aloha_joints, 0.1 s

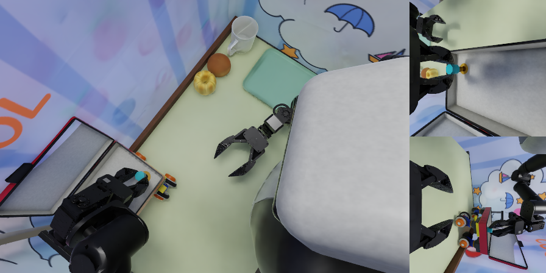R joints 35 -24 14 -105 -2 -24 50, 189 2 99, 28 95 -17, 96 -28 0, 69. L joints -26 53 -33 -132 168 -58 83, 368 171 187, 2 -40 -92, 100 2 1, 25. Camera 200 85 871, 12 -17 -98, -82 -58 0
[-0.445, 0.934, -0.570, -2.297, 2.926, -1.011, 1.452, 0.28, 0.610, -0.412, 0.246, -1.838, -0.035, -0.412, 0.872, 0.75]

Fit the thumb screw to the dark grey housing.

[-0.433, 0.932, -0.570, -2.291, 2.926, -1.001, 1.443, 0.22, 0.610, -0.412, 0.246, -1.838, -0.035, -0.412, 0.872, 0.76]
